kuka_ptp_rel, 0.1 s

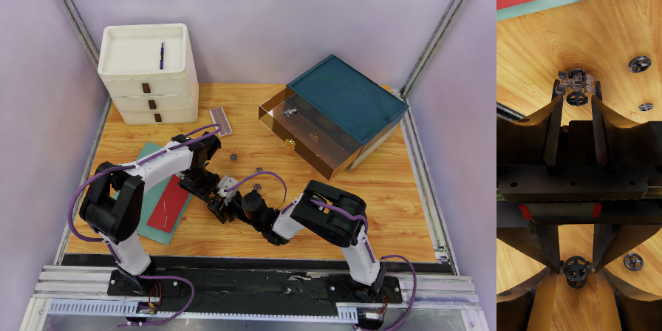R joints 61 119 44 62 1 1, 244 127 34, 49 84 -23, 87 -50 0, 44. L joints -28 99 66 -56 0 -88, 250 135 49, 1 0 -100, 86 -50 1, 30. Camera -164 1 957, 51 2 -86, 3 -100 -1

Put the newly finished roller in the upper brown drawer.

R: GRIP(37.8)
L: PTP_REL {A1 0.03, A2 -0.82, A3 2.08, A4 -2.93, A5 -0.01, A6 0.01}
L: GRIP(39.3)
